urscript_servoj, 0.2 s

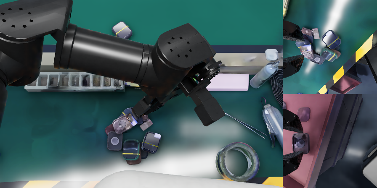R joints -17 -49 90 -61 43 15 19, 167 -472 -272, 15 -21 -97, 77 64 -2, 45. L joints -74 24 -101 -96 -9 40 -102, 320 110 85, -42 32 -85, -67 52 53, 31. Camera 141 47 864, 28 10 -95, 34 -94 0
servoj([-0.3001, -0.8522, 1.5766, -1.0581, 0.7517, 0.2679, 0.3311]) # right
rq_move(132) # right
servoj([-1.2895, 0.4117, -1.7600, -1.6682, -0.1635, 0.6899, -1.7813]) # left
rq_move(169) # left

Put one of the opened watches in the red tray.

servoj([-0.2986, -0.8194, 1.5793, -0.9984, 0.7466, 0.2492, 0.3130]) # right
rq_move(161) # right
servoj([-1.2718, 0.4115, -1.7773, -1.6583, -0.1658, 0.6890, -1.7686]) # left
rq_move(172) # left
